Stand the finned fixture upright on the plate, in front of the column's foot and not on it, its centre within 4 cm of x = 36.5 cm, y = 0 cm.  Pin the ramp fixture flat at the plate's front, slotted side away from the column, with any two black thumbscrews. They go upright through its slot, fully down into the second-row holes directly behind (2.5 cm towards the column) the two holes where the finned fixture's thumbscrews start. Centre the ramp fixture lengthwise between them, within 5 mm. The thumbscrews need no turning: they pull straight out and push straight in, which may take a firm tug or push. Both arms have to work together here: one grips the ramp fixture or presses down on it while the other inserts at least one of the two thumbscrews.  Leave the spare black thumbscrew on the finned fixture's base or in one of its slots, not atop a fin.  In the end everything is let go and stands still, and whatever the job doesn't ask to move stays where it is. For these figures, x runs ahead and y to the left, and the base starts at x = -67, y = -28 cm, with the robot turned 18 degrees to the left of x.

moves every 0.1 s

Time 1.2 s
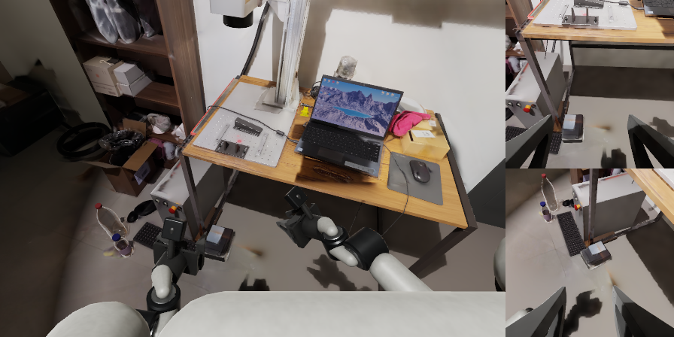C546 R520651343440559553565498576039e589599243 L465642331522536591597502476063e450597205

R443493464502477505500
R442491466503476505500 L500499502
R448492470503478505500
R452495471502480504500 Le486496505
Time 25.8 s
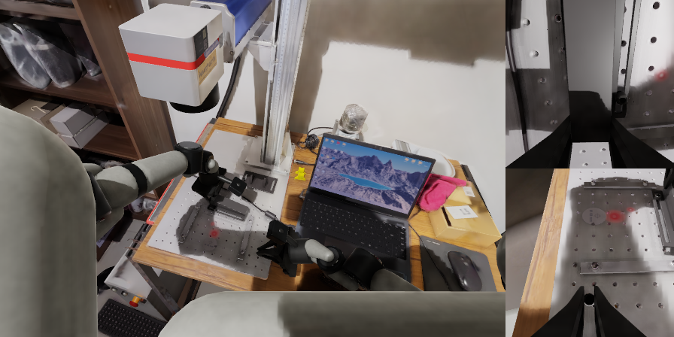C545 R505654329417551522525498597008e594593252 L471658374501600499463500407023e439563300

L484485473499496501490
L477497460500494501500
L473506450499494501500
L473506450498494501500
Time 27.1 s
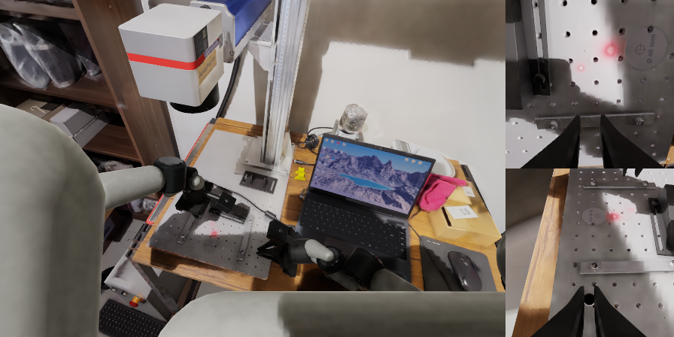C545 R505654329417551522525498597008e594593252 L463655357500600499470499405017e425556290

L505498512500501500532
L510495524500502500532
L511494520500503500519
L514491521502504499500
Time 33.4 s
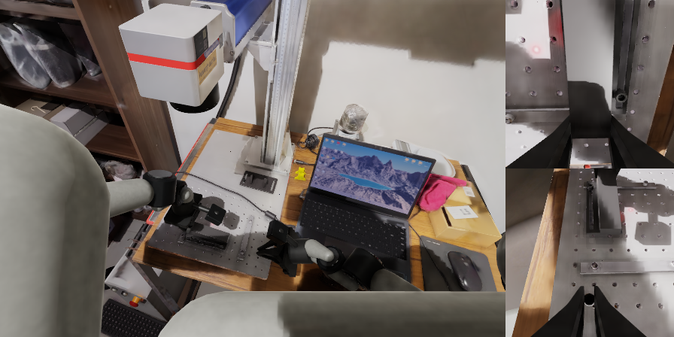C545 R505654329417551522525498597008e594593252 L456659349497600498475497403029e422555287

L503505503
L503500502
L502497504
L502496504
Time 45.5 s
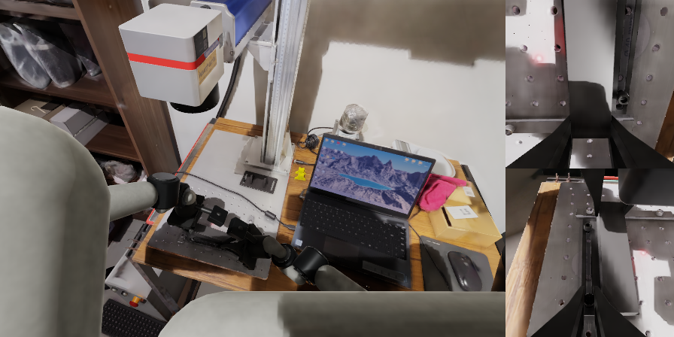C545 R480662337415546525526495596008e572603260 L457662350498600499475498403029e423557287

R503508496494500495492
R503509496494499496492
R503509496494499496492
R502509496495500497492
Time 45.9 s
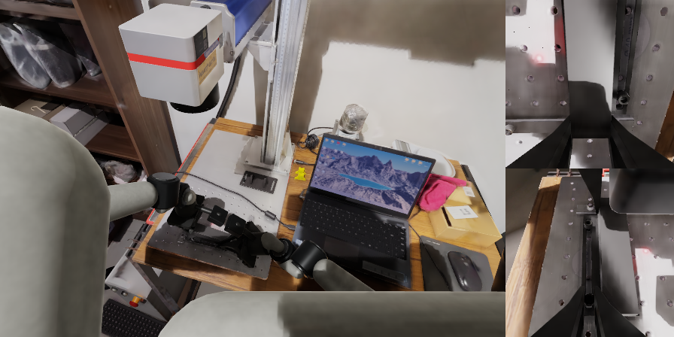C545 R480662337416550522525499597008e572603261 L457662350498600499475498403029e423557287

R502510496497501498492
R503510496497501498492
R503510496497501498492
R503510496497500498492
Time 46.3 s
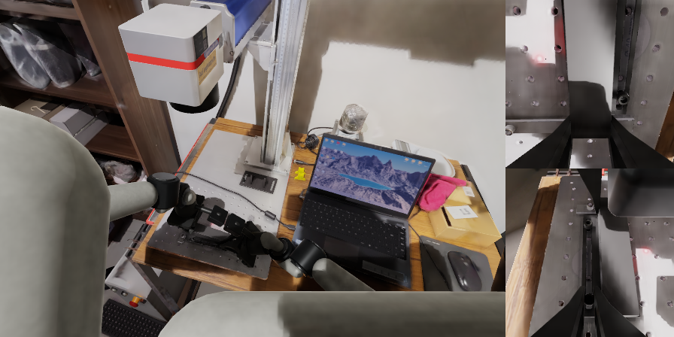C545 R480662337417551522525499597008e572603262 L457662350498600499475498403029e423557287

R503510496
R503510496
R503510495
R503510495
R503510496
R503510495
R503510495
R504510495
R503510496
R503510496
R503508496501501501492
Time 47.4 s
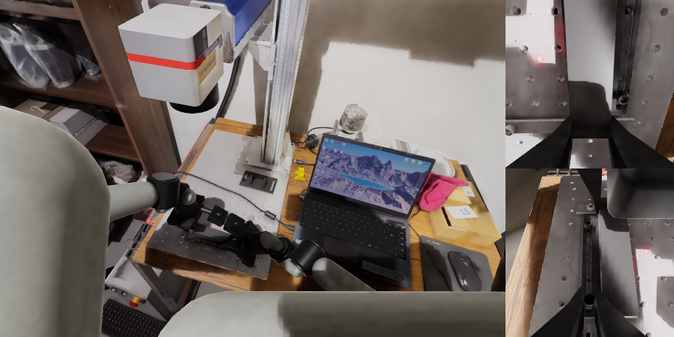C545 R480662337416550521524499597008e572603262 L457662350498600499475498403029e423557287

R503506496503501503492
R504505496504501504492
R503504497505501504492
R503504497503500502492
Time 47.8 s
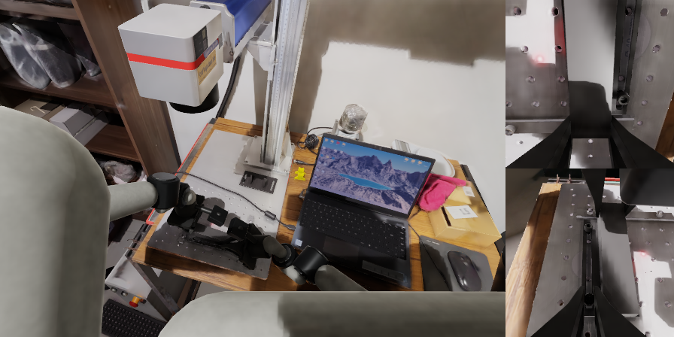C545 R480662337414544525525494597008e572603260 L457662350498600499475498403029e423557287

R502504498
R502504498
R502504498
R502504498
R502504498
R502504498
R502503499
R502503498
R502503498
R502504498
R502504498
R502503498
R502505498
R501506497
R501507497
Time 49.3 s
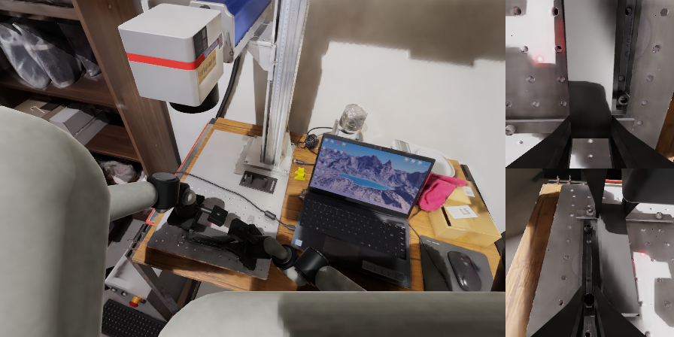C545 R480662337413543526525493597008e572603260 L457662350498600499475498403029e423557287

R501507496498500498492
R502508495
R503508494
R503508493
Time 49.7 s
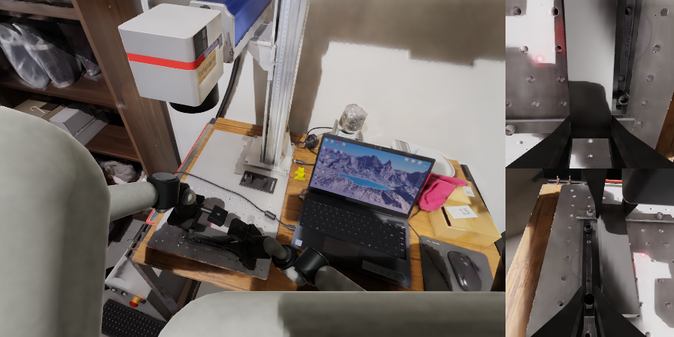C545 R480662337414543526525494597008e572603260 L457662350498600499475498403029e423557287

R504508493
R503508493497500497492
R502508494495500496492
R502509494494500496492
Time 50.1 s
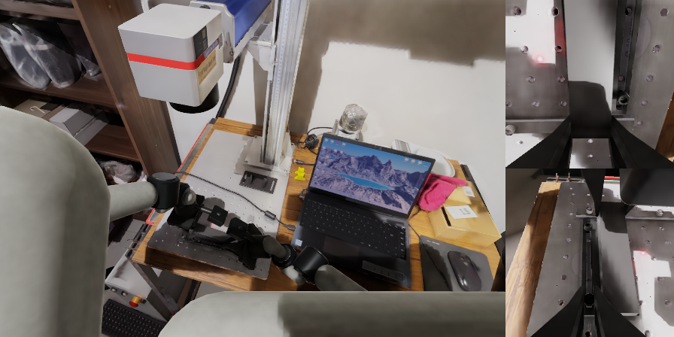C545 R480662337415546525526495597008e572603260 L457662350498600499475498403029e423557287

R502509495494500496492
R502508495494500495492
R501509496493500495492
R501509496495500497492
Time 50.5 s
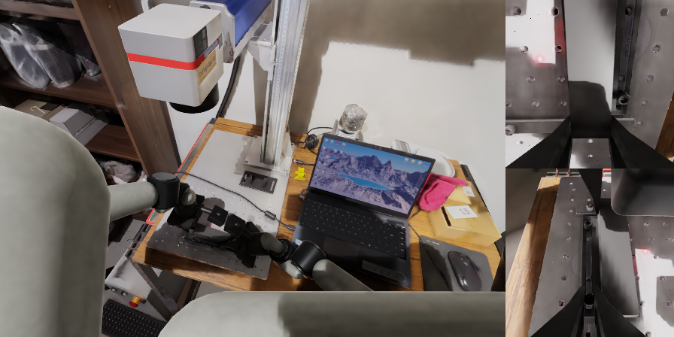C545 R480662337416550522525499597008e572603261 L457662350498600499475498403029e423557287

R502510496497500498492
R502510495497501498492
R502510495497501498492
R503510495498501498492
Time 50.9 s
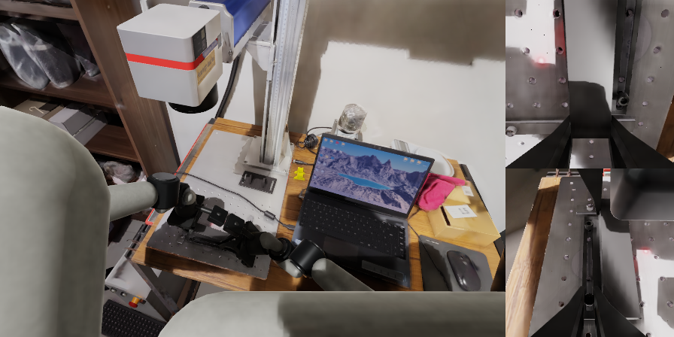C545 R480662337416550522525499597008e572603262 L457662350498600499475498403029e423557287

R503510495498501498492
R503510495498501498492
R503510495498501498492
R503510495498501498492
R503510495498501498492
R503510495498501498492
R503510495498501498492
R503510495498501498492
R503510495498501498492
R503510495498501498492
R503508496500501500492
R504507496503501502492
R504505496504501504492
R504504497505501504492
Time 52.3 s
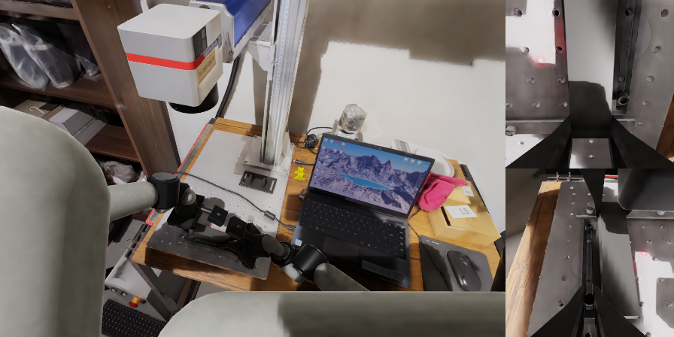C545 R480662337414545524525495597008e572603260 L457662350498600499475498403029e423557287

R503504497503501502492
R502504497
R502504498
R502504498
R502504498
R502504498
R502504497
R502504497
R502504497
R502504498
R502504498
R502504497
R502504497
R502505497
R502506496498500499492
R502507496
R502507495
R503508494
R504508494
R504508493
R505508492
R504508493496500497492
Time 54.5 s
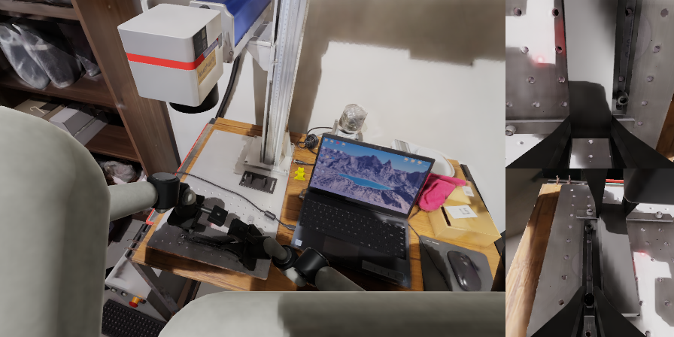C545 R480662337414544526526494596008e572603260 L457662350498600499475498403029e423557287

R503508493495500496492
R503508494494500495492
R502508494494500495492
R502509495493499496492
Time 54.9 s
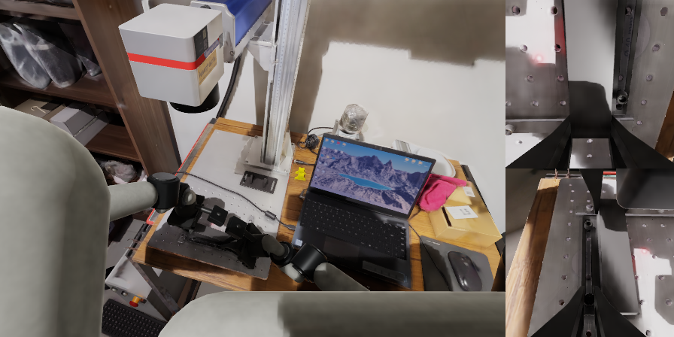C545 R480662337416549524526497597008e572603260 L457662350498600499475498403029e423557287

R502509495493499496492
R502509495495500497492
R501510494497500498492
R501510494497500498492
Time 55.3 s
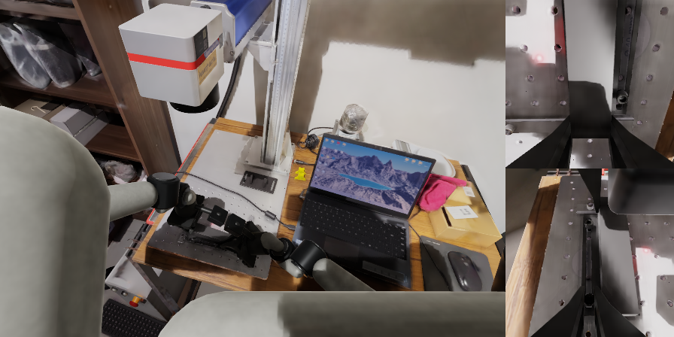C545 R480662337417551522525499597008e572603261 L457662350498600499475498403029e423557287

R502510494497500498492
R502510494497500498492
R502510494497500498492
R502510494498500498492
R502510494
R502510494
R502510494
R502510494
R502510494
R502510494
R502510494
R502510494
R502508494499501500492 L500500499
R502507495501501501492
R502505496502501503492
R502504496503500503492
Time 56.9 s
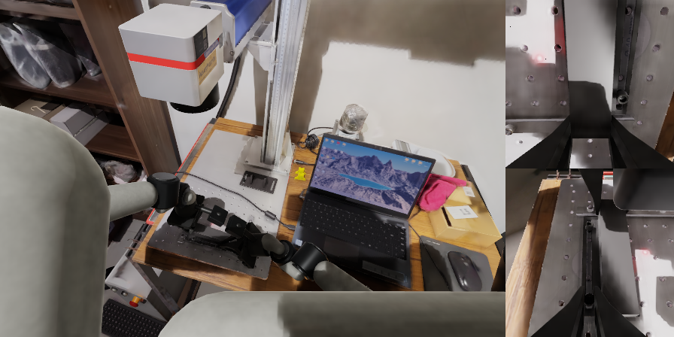C545 R480662337415547523525497597008e572603261 L457662350498600499475498403029e423557287

R501503497503500503492
R501501498503501503492 L500500499
R501502498
R501502498
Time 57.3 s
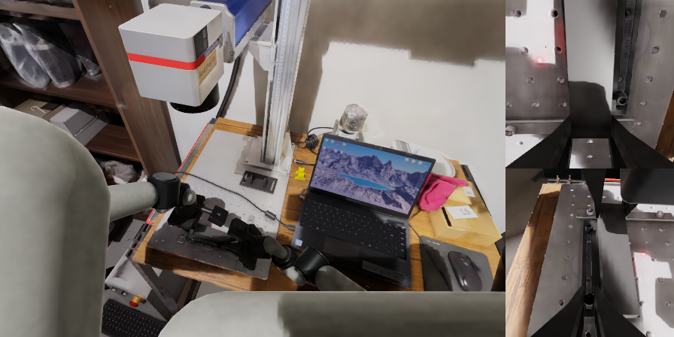C545 R480662337414544525526494597008e572603260 L457661350498600499475498403029e423557287

R501503497
R502505497
R502505497
R501505497
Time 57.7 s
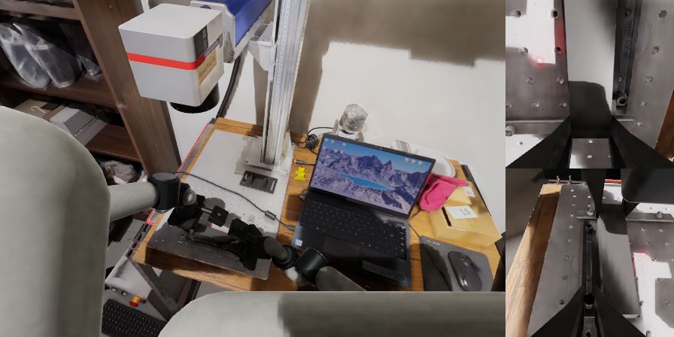C545 R480662337414543526525494597008e572603260 L457661350498600499475498403029e423557287

R501505497
R501504497
R501505497
R501505497
R501504497
R501504497
R501505497
R501505497
R501504497
R501505497
R501505497
R501505497
R500505496
R501505496499500499492
R501506495
R502506495
R502506494
R502506494
R502506495
R502506495
R502506494
R502506495
R502506495
R502506494
R502506494
R502506495
R502506495
R502506494
R502506494
R502506495
R503507495498500498492
R503508495
R503509495
R504509494
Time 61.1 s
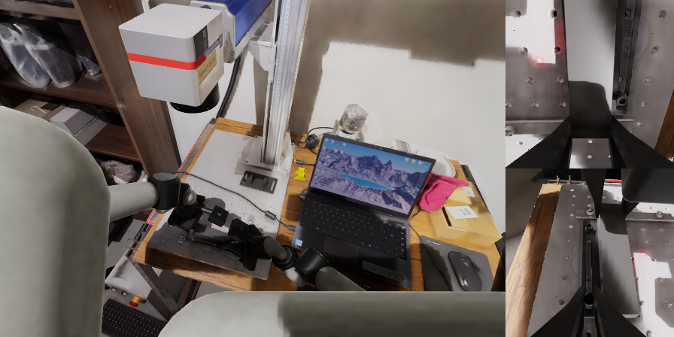C545 R480662337414543526526494596008e572603260 L457661350498600499475498403029e423557287

R503510494
R503510495
R503510495
R504509495
R504507495
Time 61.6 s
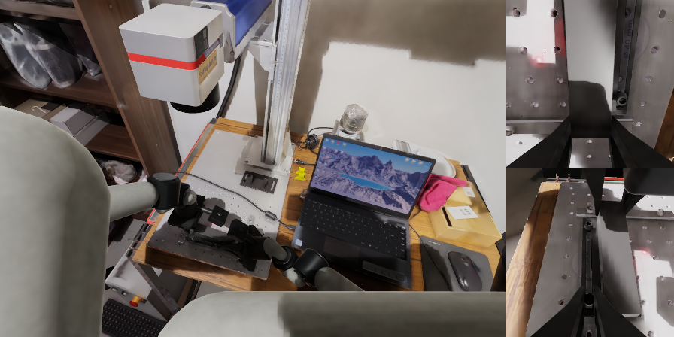C545 R480663337414544526526494596008e571603260 L457661350498600499475498403029e423557287

R504507495
R504507495
R504507495
R504507495
R504507495
R504507495
R504506495
R504506495
R504507495
R504506495
R504507495497499497492
R503508496495499496492
R503508497493499495492
R503508496493500495492
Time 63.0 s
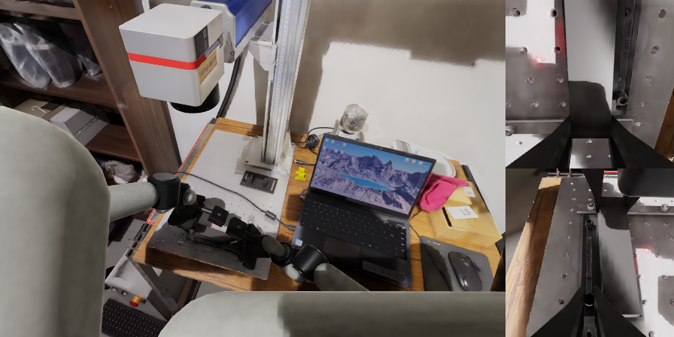C545 R480663337415548523525497597008e572603261 L457661350498600499475498403029e423557287

R503507496495500497492
R503507496497500498492
R503508496
R503508496
R503507496
R503507496
R503507495
R503507496
R503507496
R503507496
R503507496
R503507496
R503507496
R500503498499500500514 L497501499
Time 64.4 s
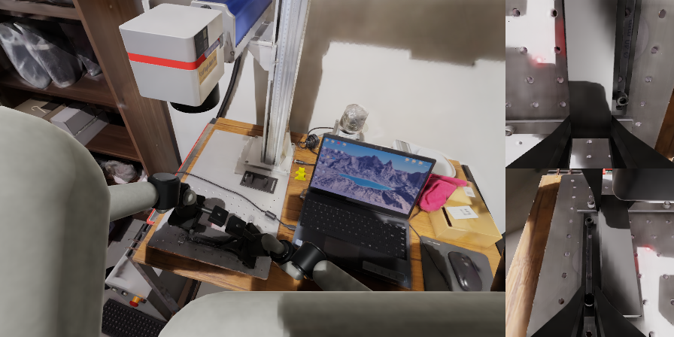C545 R480663337416550522525499597009e572603261 L457661350498600499475498403029e423557287

R498498500500500500506 L493502497499499501490
R498498500 L492502498
R498496501 L494502498
R501492499 L494502498
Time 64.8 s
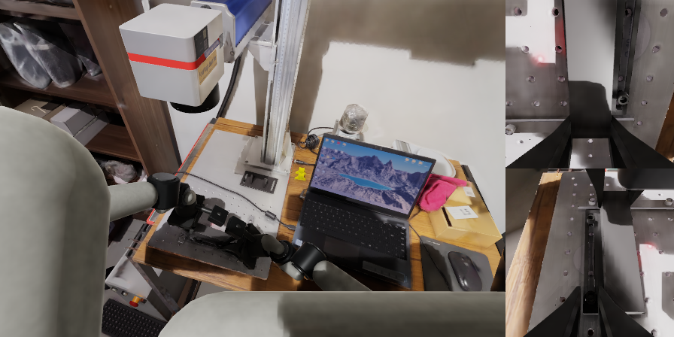C545 R480664337416550522525499597014e572603261 L457661350498600499475499403029e423557287

R505488498 L494502497
R517482495 L494502497
R524477492501500502500 L494502498
R525478492 L496502498500500500514
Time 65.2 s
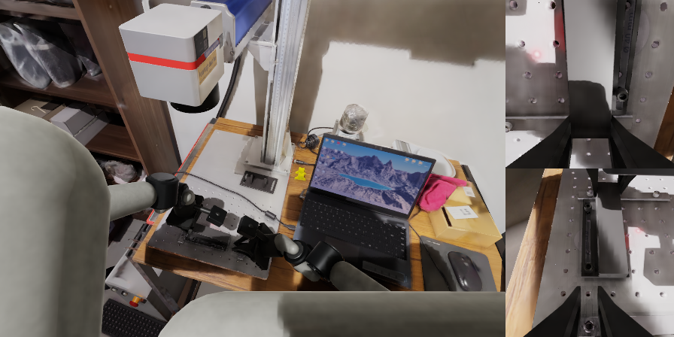C545 R491660335418553522525498597014e580600258 L456662350497600499475498403029e423557287

R522483491500501501500 L498502498500500500513
R507486494 L499501499500500500510
R497489498500500503500 L504499502
R491489500500500504500 L504489502
